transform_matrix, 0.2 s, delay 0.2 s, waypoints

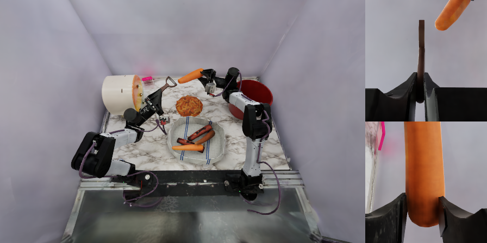R 551 -36 249, 19 98 3, 20 -7 98, 39. L 372 160 285, 67 -70 26, 22 -15 -96, 10. Camera -110 16 853, 49 3 -87, 7 -100 0
right matrix: -0.961 0.204 0.186 0.551 0.175 -0.071 0.982 -0.036 0.214 0.976 0.032 0.249; gripper: 0.039
left matrix: -0.711 0.224 0.667 0.372 -0.701 -0.150 -0.697 0.160 -0.056 -0.963 0.264 0.285; gripper: 0.010

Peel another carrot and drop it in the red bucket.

right matrix: -0.825 0.414 0.385 0.536 0.345 -0.170 0.923 -0.088 0.448 0.894 -0.003 0.237; gripper: 0.000
left matrix: -0.718 -0.065 0.693 0.356 -0.654 -0.278 -0.704 0.203 0.239 -0.958 0.157 0.282; gripper: 0.000
